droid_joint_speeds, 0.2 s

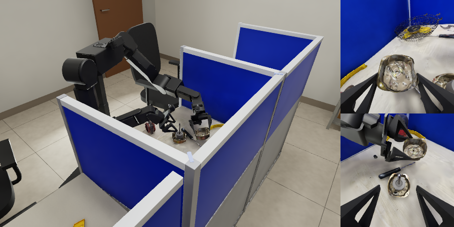R joints -4 1 28 -107 -3 -2 58, 409 -7 107, 71 36 -61, 44 -90 -1, 81. L joints 40 -15 -31 55 3 -52 0, 561 26 90, 37 -84 -39, -93 -29 -23, 83. Camera 732 -1009 912, -27 78 -56, 94 33 0

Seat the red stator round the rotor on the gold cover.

[-0.15, 0.11, -0.07, -0.15, -0.61, 0.27, 0.59, 0.10, 0.00, 0.00, 0.00, 0.00, 0.00, 0.00, 0.00, 0.35]
